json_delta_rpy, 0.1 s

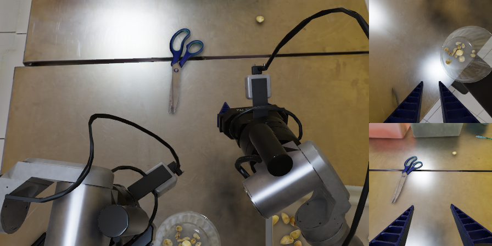R 506 -149 137, 79 10 -60, 11 -99 -2, 69. L 268 61 132, 17 -20 -97, -77 -64 -1, 30. Camera 145 -7 864, 40 -2 -92, -1 -100 2

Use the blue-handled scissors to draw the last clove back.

{"right": {"position": {"x": 8.7, "y": 20.9, "z": -12.0}, "rotation": {"roll": -0.1, "pitch": 0.1, "yaw": -1.0}, "grip": 0.57}, "left": {"position": {"x": 12.6, "y": 23.4, "z": 1.6}, "grip": 0.30}}
